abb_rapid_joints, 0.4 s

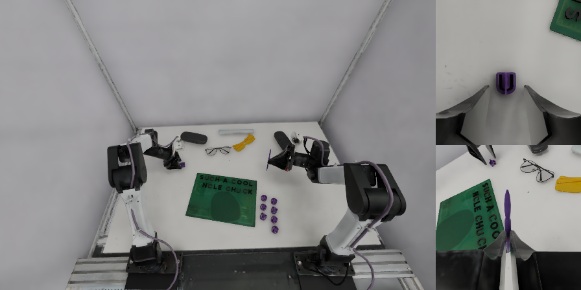R joints -2 102 43 42 -70 3, 373 -160 138, 37 92 -10, 87 -38 -32, 6. L joints 9 128 92 -49 51 85, 436 272 31, 15 -75 -64, -98 -20 0, 45. Camera -115 52 825, 64 3 -76, 1 -100 -3
T_ROB_R: MoveAbsJ [-2.0,101.9,43.3,41.6,-70.4,3.2], vmax, fine, tool0;
T_ROB_R: g_MoveTo 6.1;
T_ROB_L: MoveAbsJ [9.5,127.9,92.0,-48.7,50.5,84.9], vmax, fine, tool0;
T_ROB_L: g_MoveTo 45.0;

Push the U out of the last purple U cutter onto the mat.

T_ROB_R: g_MoveTo 0.0;
T_ROB_L: MoveAbsJ [9.5,127.9,92.2,-48.7,50.5,84.8], vmax, fine, tool0;
T_ROB_L: g_MoveTo 41.8;
